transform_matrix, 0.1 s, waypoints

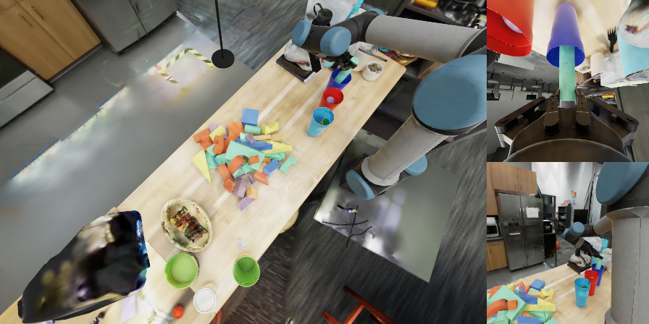R 321 -300 228, -73 -46 -51, 53 -85 0, 28. Camera 407 477 917, 14 -26 -95, -88 -47 0
matrix: 0.429 0.530 -0.731 0.321 0.267 -0.848 -0.458 -0.300 -0.863 0.002 -0.505 0.228; gripper: 0.028

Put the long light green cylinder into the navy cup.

matrix: 0.433 0.529 -0.730 0.321 0.265 -0.849 -0.458 -0.300 -0.862 0.004 -0.508 0.198; gripper: 0.000
